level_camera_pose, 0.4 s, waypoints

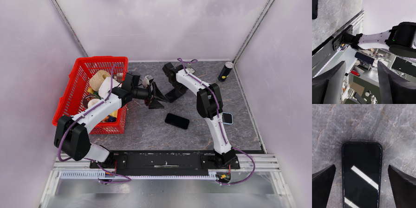R 144 798 579, 46 78 42, 64 4 -77, 83. L 22 618 356, 92 40 6, 39 -91 12, 48. Camera 851, -2 87 49, 100 3 0
R536700395546578542564504423083 L506655339592540506539409512048

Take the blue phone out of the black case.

R535709395548579539563500422084
